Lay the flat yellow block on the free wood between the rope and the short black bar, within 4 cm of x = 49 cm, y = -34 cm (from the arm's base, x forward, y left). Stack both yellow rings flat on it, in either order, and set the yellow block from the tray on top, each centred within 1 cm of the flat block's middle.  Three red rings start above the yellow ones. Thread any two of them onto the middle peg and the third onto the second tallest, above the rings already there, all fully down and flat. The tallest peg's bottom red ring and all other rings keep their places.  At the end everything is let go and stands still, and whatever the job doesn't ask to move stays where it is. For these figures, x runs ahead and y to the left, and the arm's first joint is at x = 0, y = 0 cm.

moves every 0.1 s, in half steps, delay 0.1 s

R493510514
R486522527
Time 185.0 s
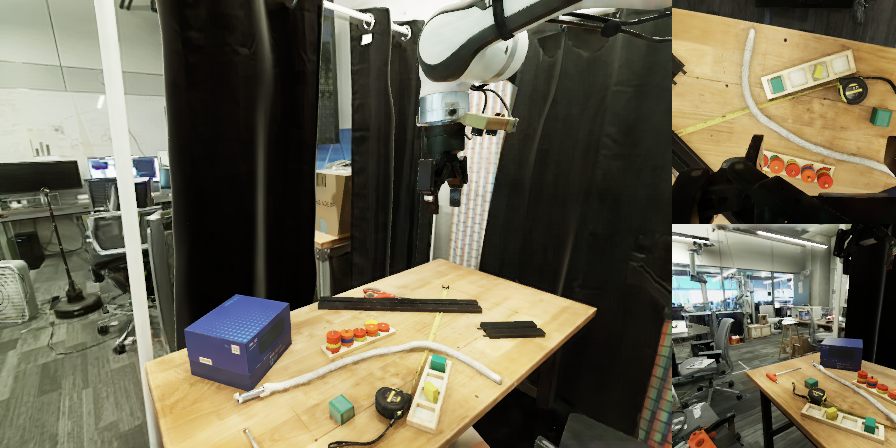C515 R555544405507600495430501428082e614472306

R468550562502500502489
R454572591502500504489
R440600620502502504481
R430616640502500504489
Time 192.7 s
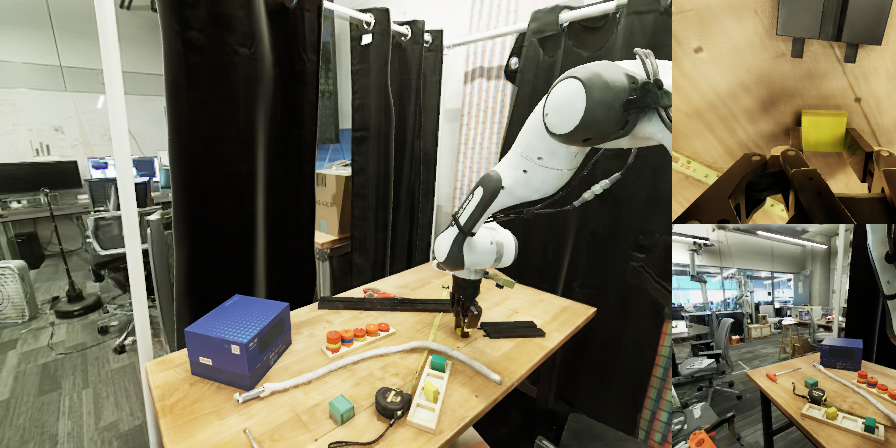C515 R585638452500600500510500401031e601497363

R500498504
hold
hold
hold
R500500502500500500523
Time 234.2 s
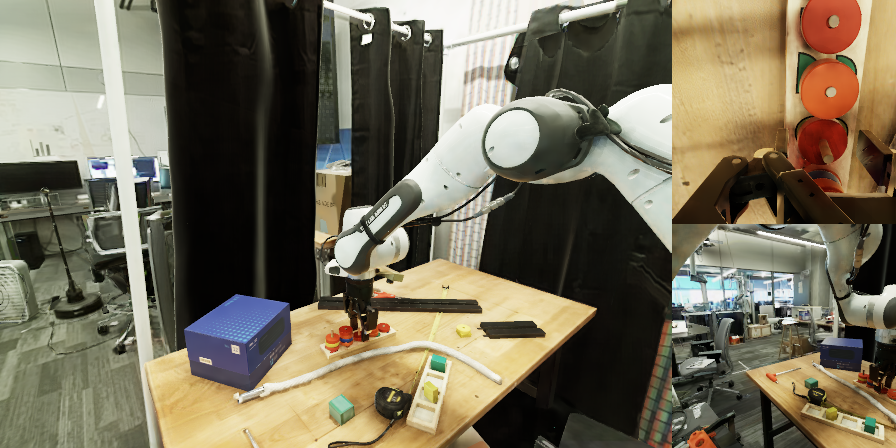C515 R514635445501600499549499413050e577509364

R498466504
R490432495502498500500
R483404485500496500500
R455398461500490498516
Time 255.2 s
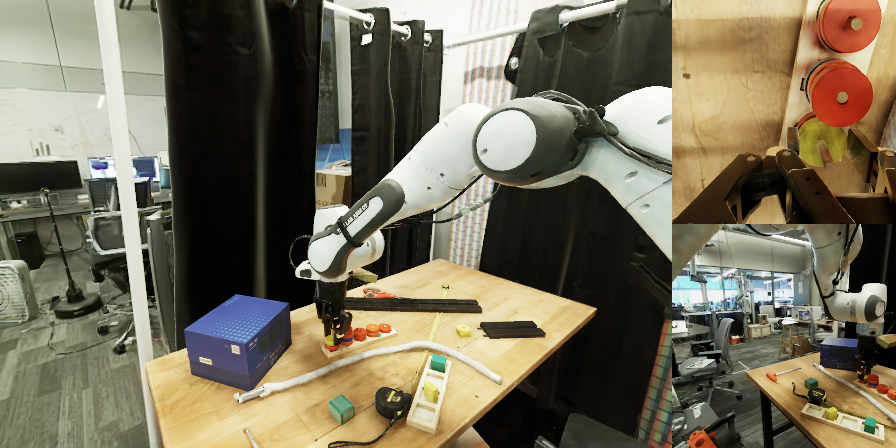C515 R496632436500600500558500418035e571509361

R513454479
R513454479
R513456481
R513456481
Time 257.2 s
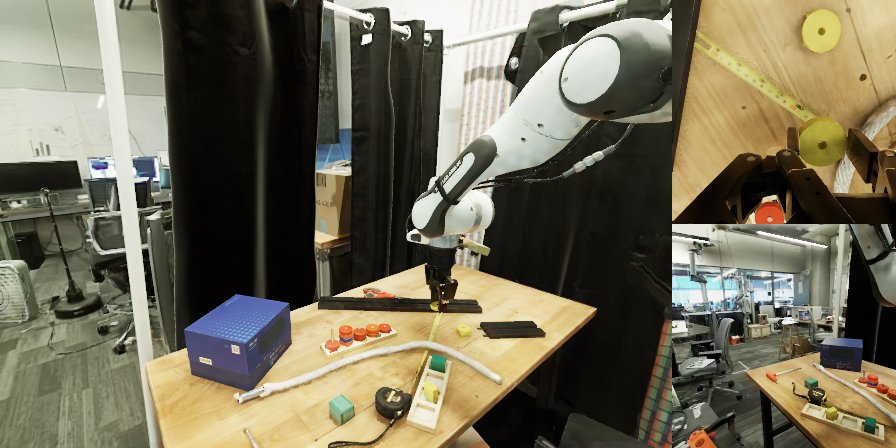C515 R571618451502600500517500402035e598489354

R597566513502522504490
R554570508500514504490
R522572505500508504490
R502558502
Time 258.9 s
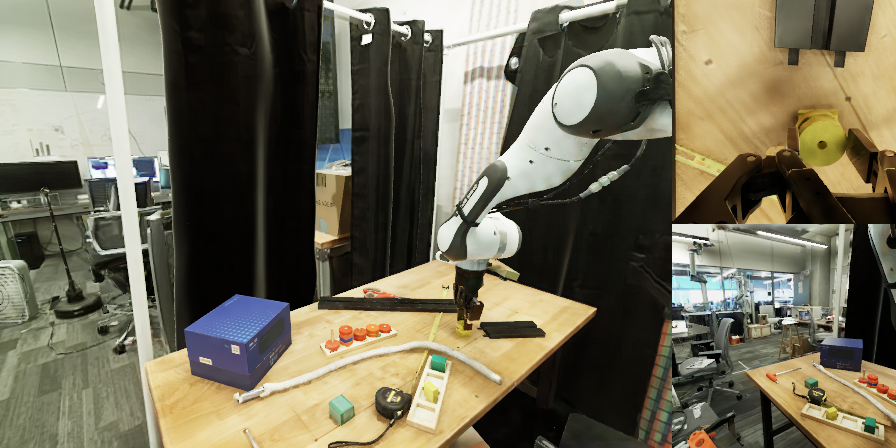C515 R587633452500600500506500400035e602494361

hold
hold
hold
hold
R498500500500500500523
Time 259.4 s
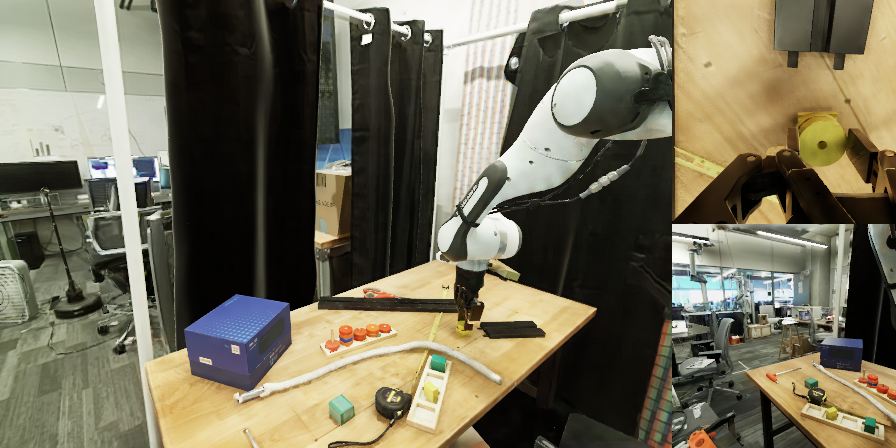C515 R588633452500600500506500400035e602494361

R498500500500500500523
R500500500500500500522
R500500500500500500515
R500484500500500500507
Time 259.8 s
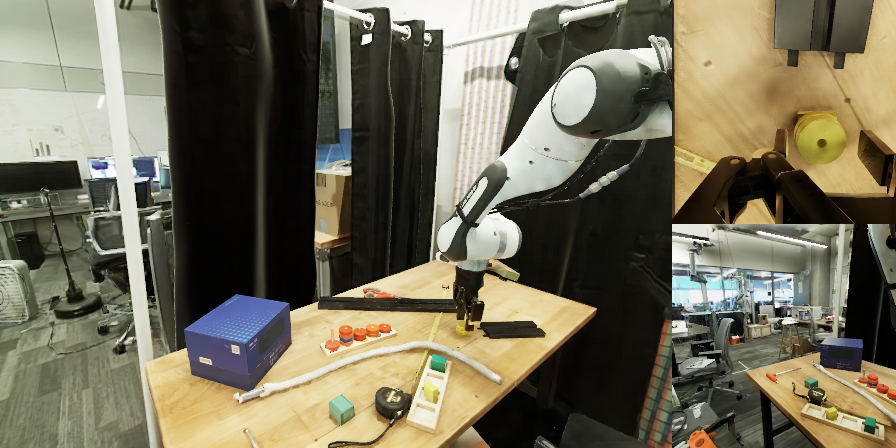C515 R587633452500600500506500400054e602494361

R500470500
R489448483500496500500
R476430464500492500500
R451424419498482500495
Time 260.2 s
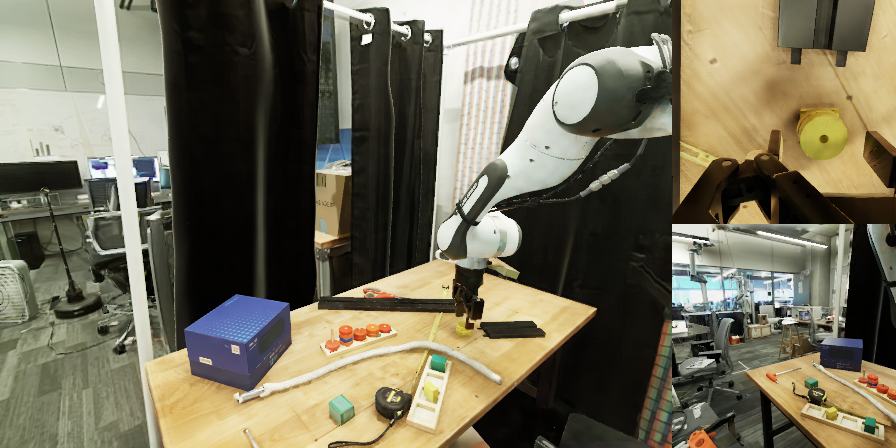C515 R587631453500600501507501400058e602493359

R432424377498474498495
R416436344496466498493
R411446328498462498500
R414458324500460496500
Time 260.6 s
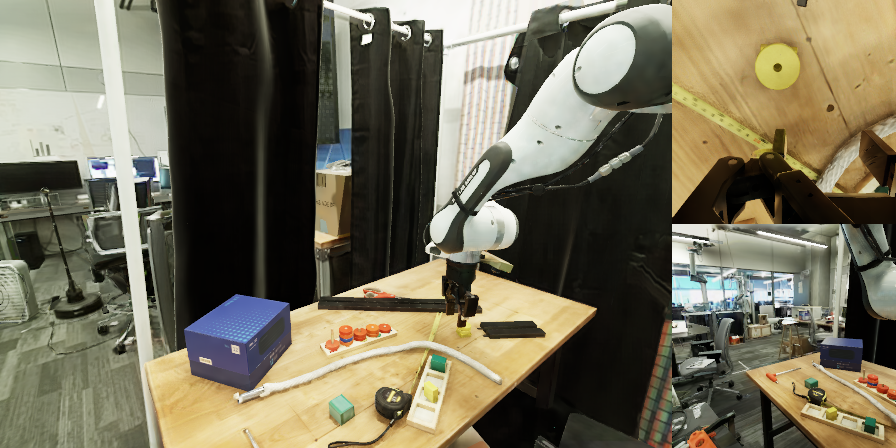C515 R577624442499600501516501401053e600486351

R419468326502458496500
R425480333502460496500
R427488339502460496500
R437498359504464498500
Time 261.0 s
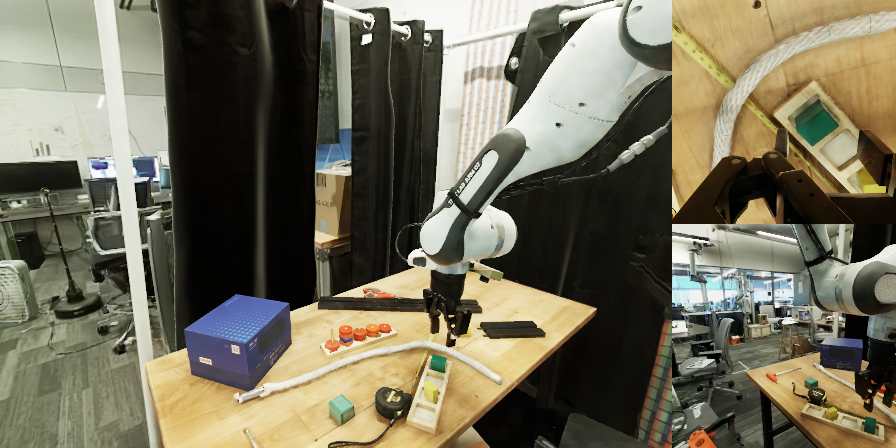C515 R559621414499600499538499408050e599479336

R446506380504468498500
R466516414504476498500
R478524440504484498500
R492522469504490498500
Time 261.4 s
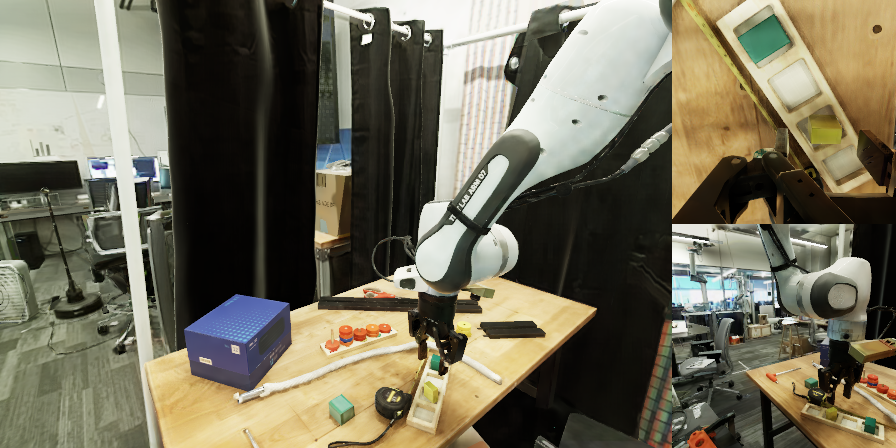C515 R549624396499600499552499415050e597476329

R501522488504494498500
R502514500
R502510504
R500504504
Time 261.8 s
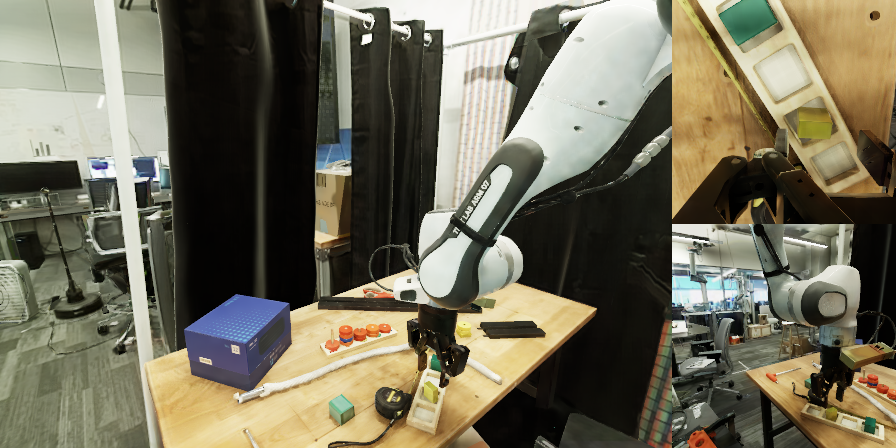C515 R548627393499600500554500416050e596477329

R502500506
R502498506
R502498506
R502498504
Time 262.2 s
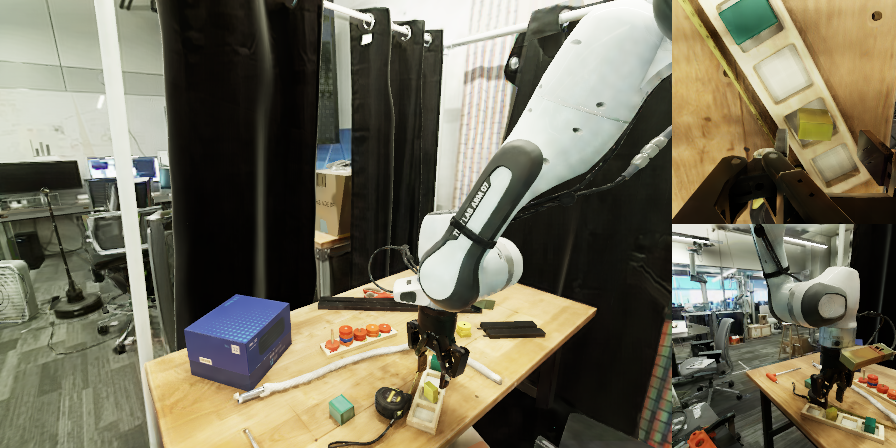C515 R548627393499600500555501417050e596477330

R500498504
hold
hold
hold
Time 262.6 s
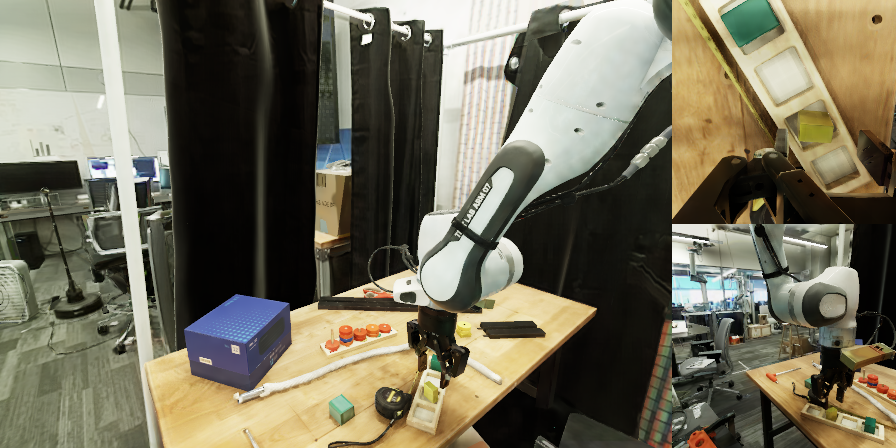C515 R549627393500600501555501417050e596477330

hold
hold
hold
hold
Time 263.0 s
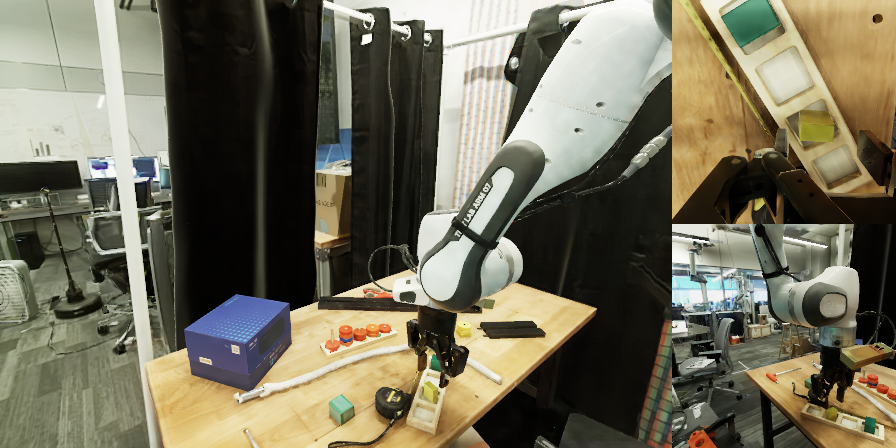C515 R548627393500600501555501416050e596477330

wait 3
R500512502
R498524504498502500500
R498536504
R498544506
R498542506
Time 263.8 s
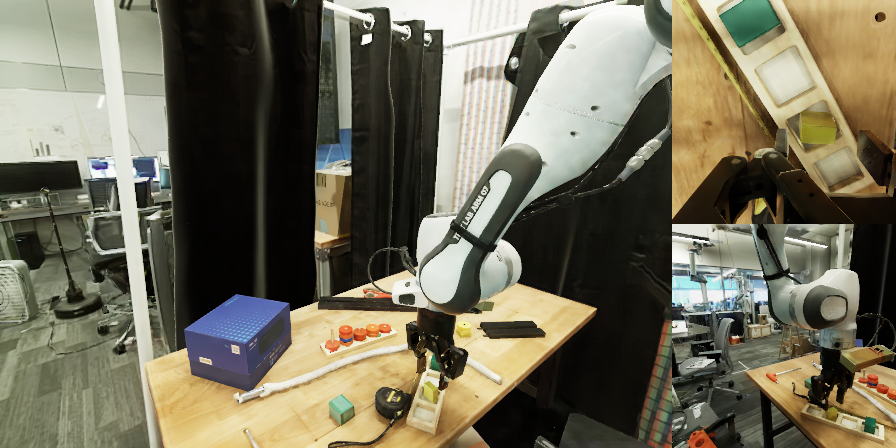C515 R548629393500600500554500416050e595478332

R498538506500502500500
R500526506500502500463
R500516506502502500464
R502508506502502500465
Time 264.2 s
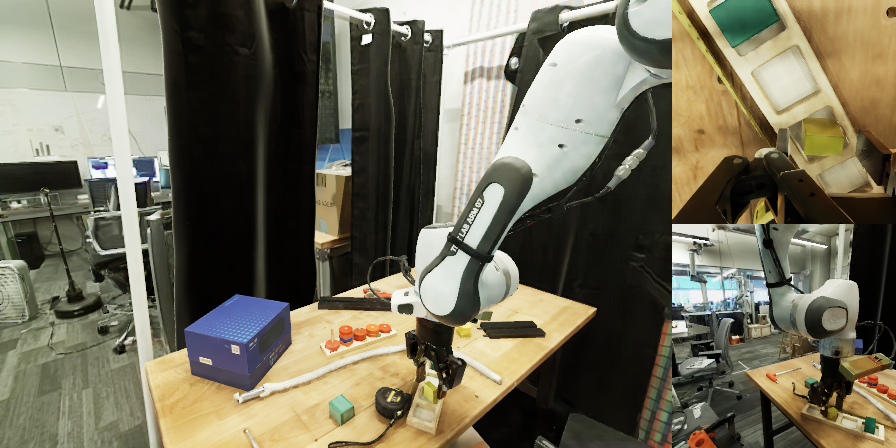C515 R548634393500600500554500416044e594480336

R502504506502500500474
R502502506502500500483
R502502504502500500487
R504488498498500498487
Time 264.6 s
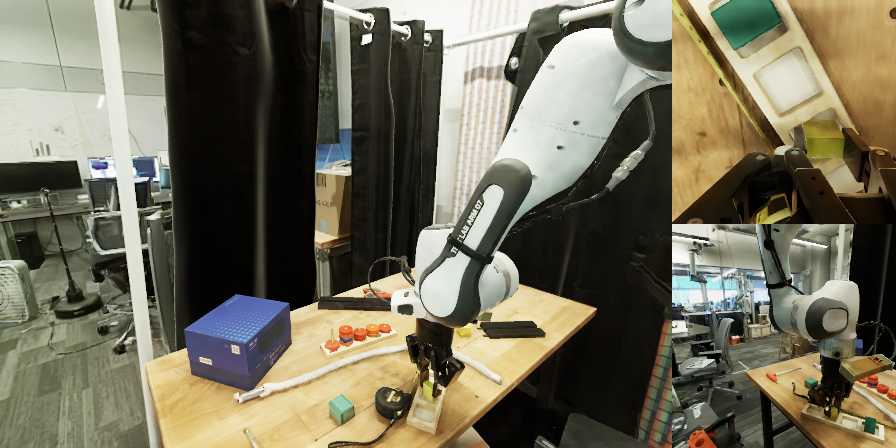C515 R548634394500600500553500415026e593480336

R505474492496500498487
R510450501496502498490
R517426509496504498490
R545412551498514500490
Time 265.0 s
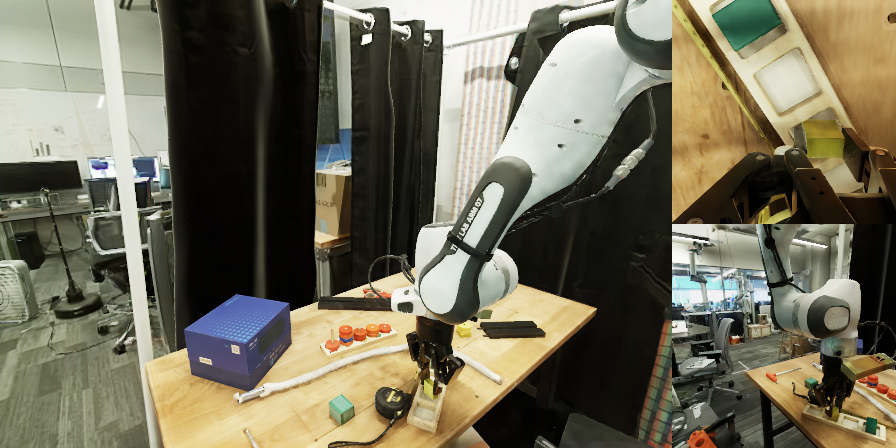C515 R548633395501600500553500415026e594479335

R570408587498520500490
R596420623498526500490
R609438642496530502490
R610460650494532502490
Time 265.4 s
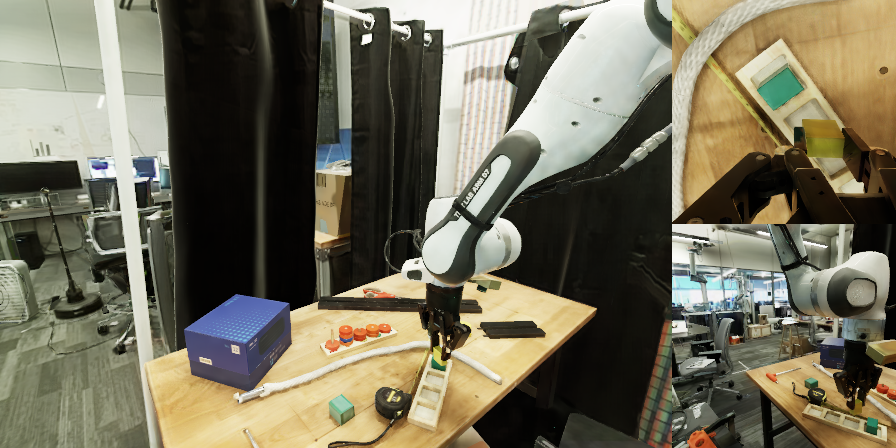C515 R558621409502600502542501409026e599477332

R604478653494532504490
R594498655494532504490
R586514658494530506490
R569530643494526506490
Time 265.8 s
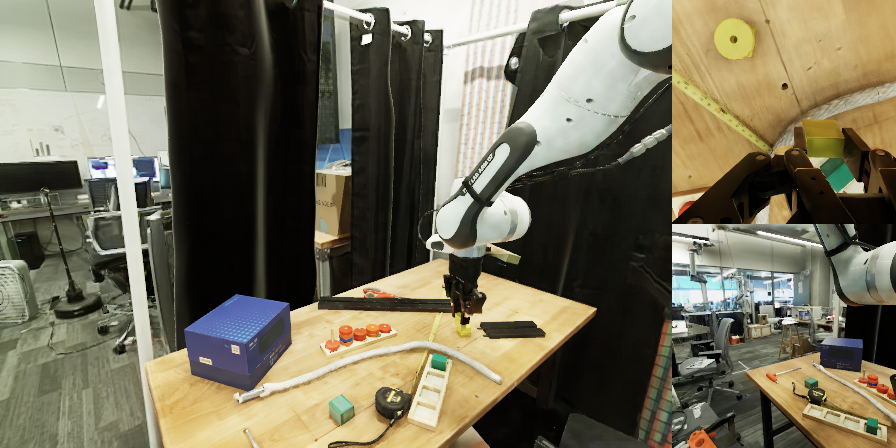C515 R577615433502600503524502403026e602480340

R556540628496522506490
R530554588494514506490
R508560553494508506490
R493552522494502506490
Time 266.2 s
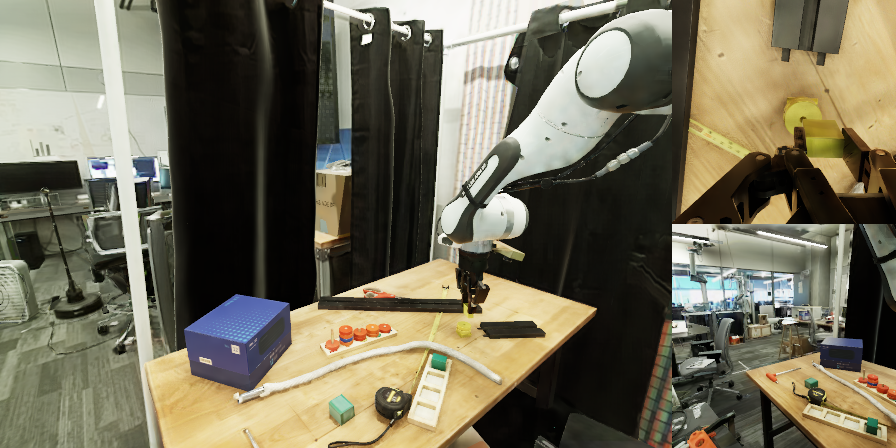C515 R589621451502600503511503401026e602487352

R486540503496500506490
R486522501498498506490
R486508499
R486500501500498506490
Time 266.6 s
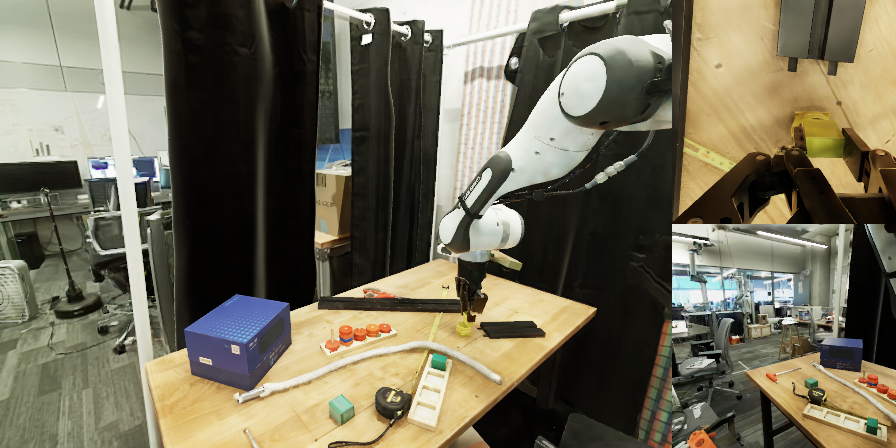C515 R589627452503600501510500401026e602491357

R486498501500498506490
R486498501500498506490
R486498499500498506490
R486498499
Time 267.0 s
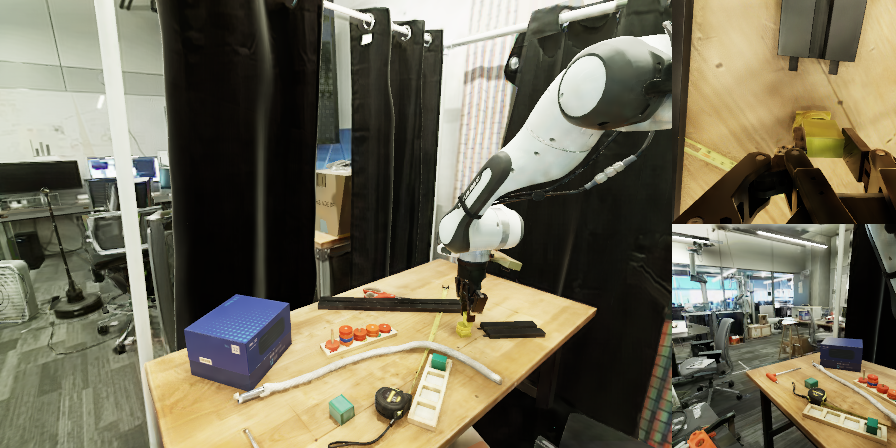C515 R589627452502600501510501401026e602491358

R490500499
R494500500
hold
hold
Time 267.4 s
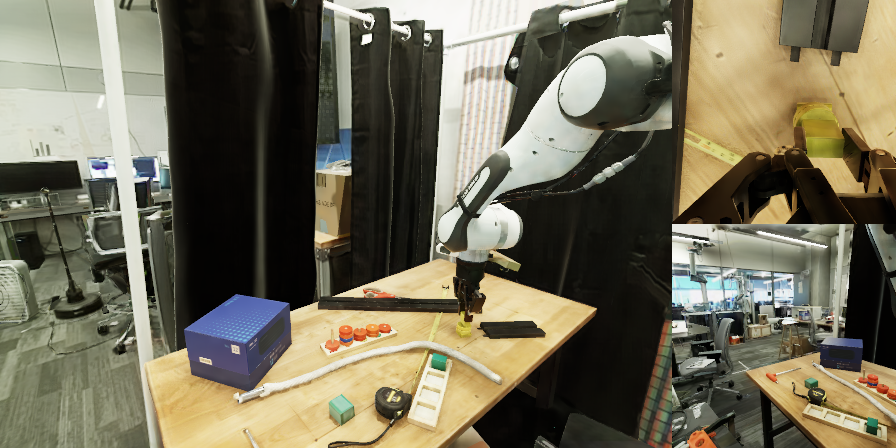C515 R587627452500600501511501401026e602491358

hold
hold
R502500500500500500540
R502500500500500500540
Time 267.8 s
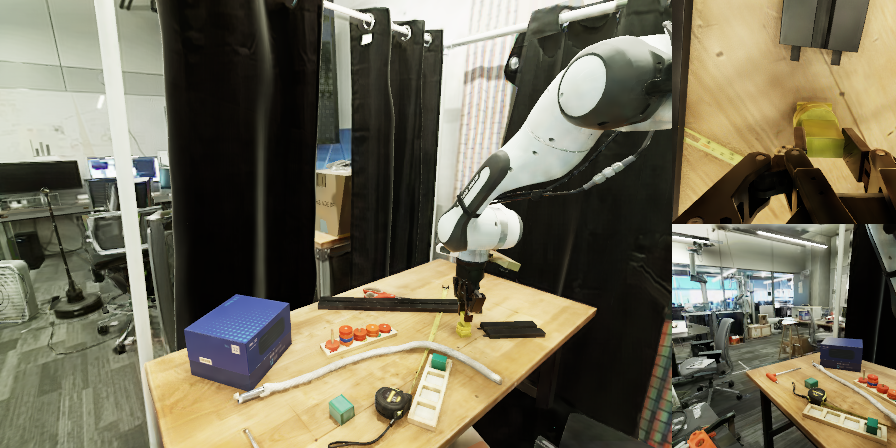C515 R587627452500600501511501401027e602491358

R502498500500500500540
R502498500500500500540
R500482500500500500539
R500468500500500500531
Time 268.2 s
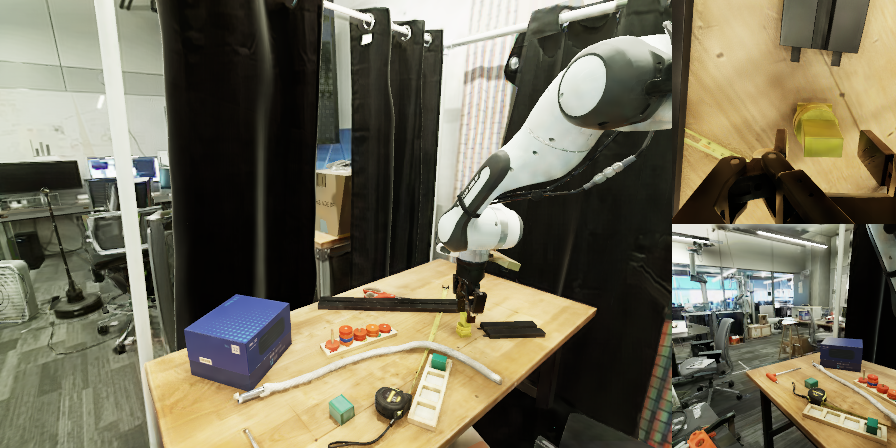C515 R587627452500600501511501401051e602491358

R500442498498500500523
R501420492498500500516
R501396488498500500508
R503380484
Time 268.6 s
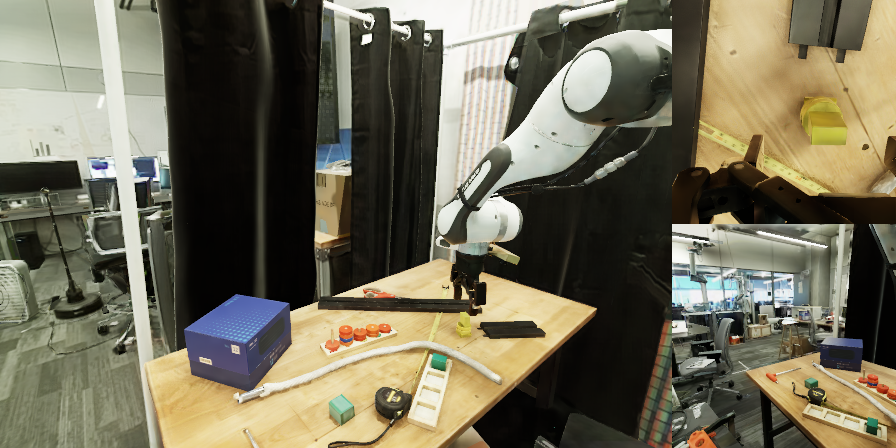C515 R587621454500600502511502401082e602489355

R503394482
R505414480
R507448480
R507476480494502496500
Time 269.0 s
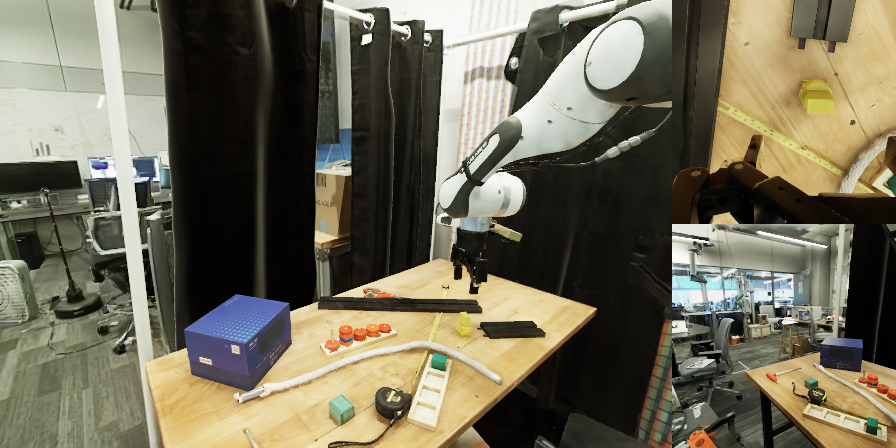C515 R586606454499600503512503401082e603485349

R509492483494502496500
R509496485496502496500
R509496487
R509496489
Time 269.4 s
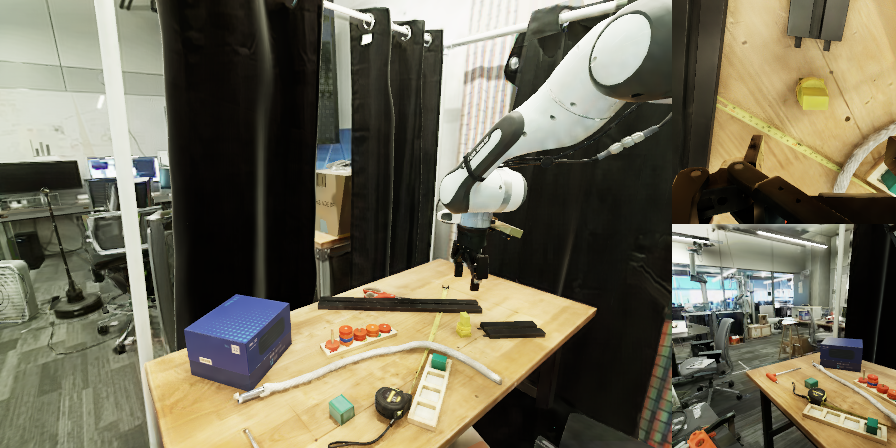C515 R586605454499600502512502401082e604484348

R507496488
R507494490
R505494492
R502494494
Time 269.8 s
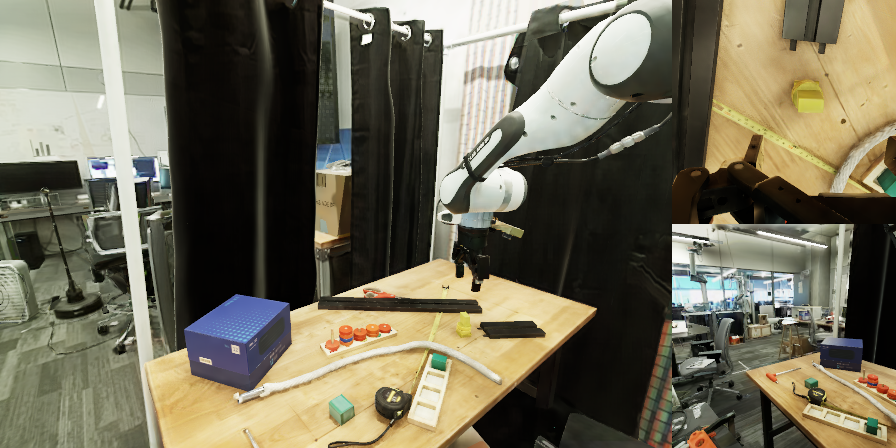C515 R587605453500600501512501401082e604484348

R500496496
R500500496
R498502496
R498502496
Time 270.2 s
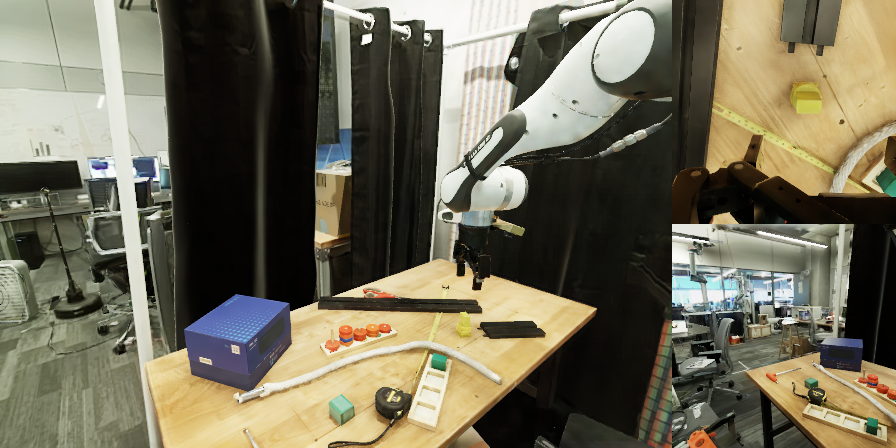C515 R588604453500600501511501401082e604483347

hold
hold
hold
hold
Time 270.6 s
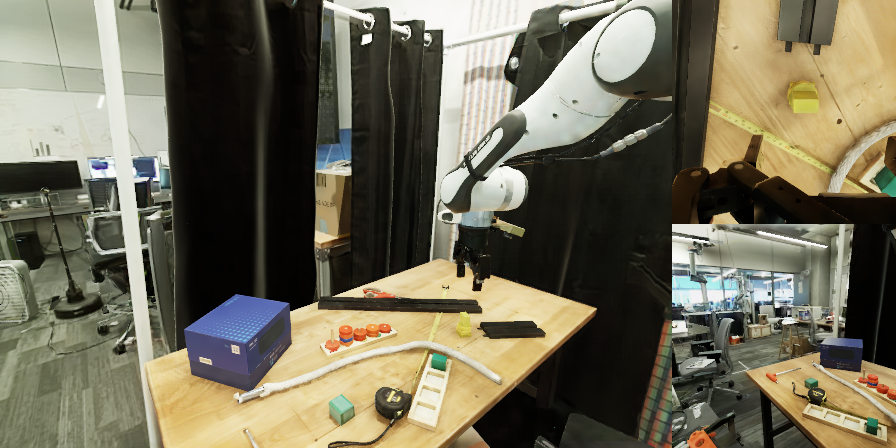C515 R587604452500600500511500401082e604483347

hold
hold
hold
hold
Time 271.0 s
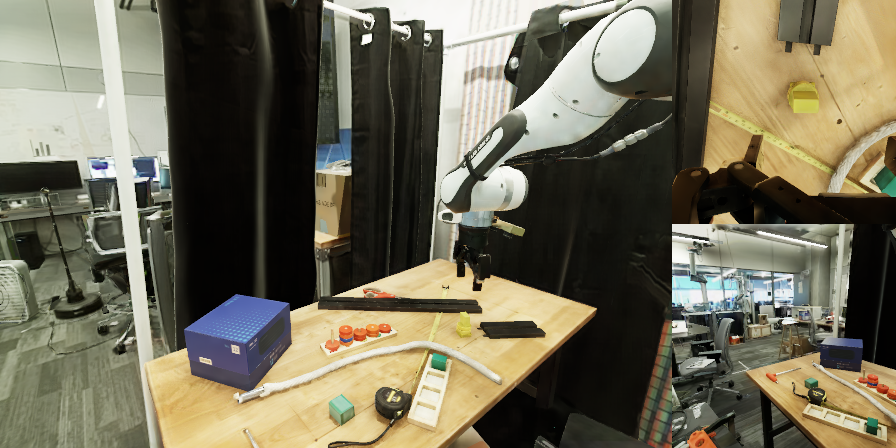C515 R587604452500600500511500401082e604483347

hold
hold
hold
hold
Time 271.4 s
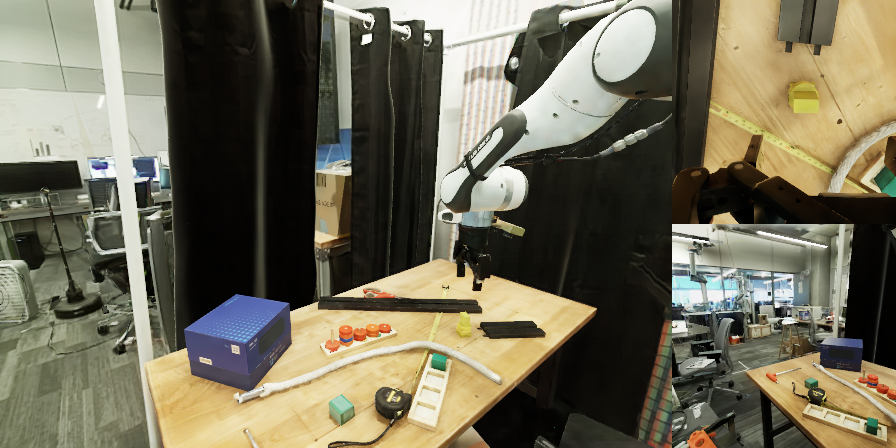C515 R587604452500600500511500401082e604483347

hold
hold
hold
hold
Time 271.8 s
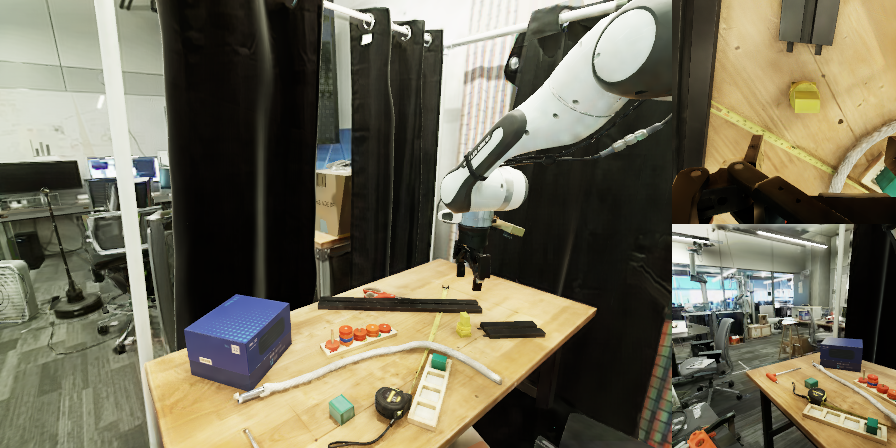C515 R587604452500600501511501401082e604483347

done
